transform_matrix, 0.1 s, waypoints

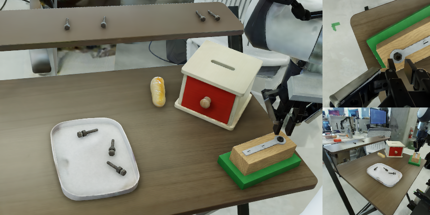R 557 -246 82, 0 0 -100, 13 99 0, 23. Camera -97 213 690, 74 -22 -63, -17 -98 15
matrix: -0.991 0.134 0.000 0.557 0.134 0.991 -0.004 -0.246 -0.001 -0.004 -1.000 0.082; gripper: 0.023

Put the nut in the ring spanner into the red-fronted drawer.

matrix: -0.990 0.141 -0.001 0.555 0.141 0.990 -0.004 -0.246 0.000 -0.004 -1.000 0.076
